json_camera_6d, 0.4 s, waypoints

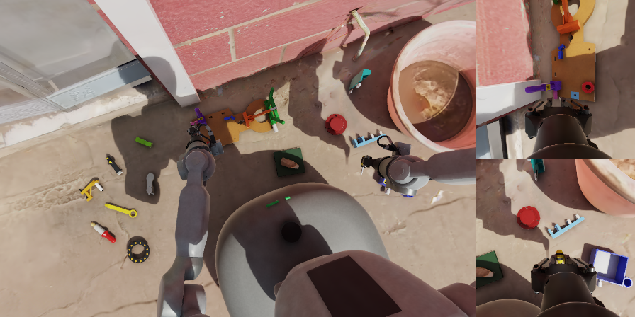R 471 6 1070, 3 -12 99, 98 20 -1, 16. L -159 -114 1083, -16 -46 87, 25 84 48, 18. Camera 1142, 0 -5 -100
{"right": {"position": [0.471, 0.006, 1.070], "rotation": [0.198, -0.973, -0.120, 0.980, 0.200, -0.010], "gripper": 0.016}, "left": {"position": [-0.159, -0.114, 1.083], "rotation": [0.955, -0.297, 0.022, 0.250, 0.839, 0.484], "gripper": 0.018}}

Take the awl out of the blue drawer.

{"right": {"position": [0.471, 0.005, 1.086], "rotation": [0.198, -0.973, -0.123, 0.980, 0.200, -0.012], "gripper": 0.000}, "left": {"position": [-0.159, -0.114, 1.083], "rotation": [0.955, -0.297, 0.022, 0.250, 0.838, 0.485], "gripper": 0.018}}
